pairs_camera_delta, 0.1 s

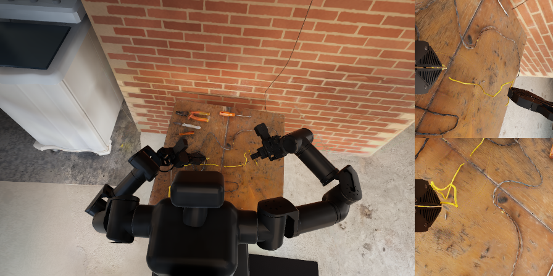R 240 97 1327, -28 27 92, 86 -35 36, 2. L -24 107 1303, 73 9 68, 34 81 -47, 2. Camera 1319, 0 -50 -87

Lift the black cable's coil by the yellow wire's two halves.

R: position x=-2 y=+5 z=+12 rotation rx=-4.1 ry=+0.4 rz=+5.0 grip=-2 | L: position x=+31 y=+12 z=+12 rotation rx=-0.1 ry=+0.2 rz=+0.7 grip=-2
